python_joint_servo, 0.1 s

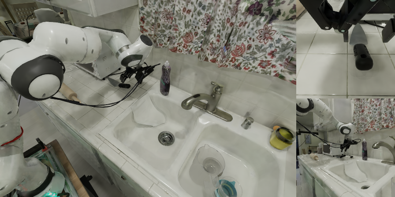R joints -16 24 23 -98 23 116 -104, 638 152 102, -8 49 -87, 99 15 -1, 60. Camera 187 -490 687, 51 50 -70, 70 -72 0
arm.servo_j([-0.279, 0.420, 0.396, -1.705, 0.407, 2.030, -1.823])
arm.gripper.move(0.060)

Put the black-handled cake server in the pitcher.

arm.servo_j([-0.271, 0.439, 0.403, -1.682, 0.399, 2.021, -1.840])
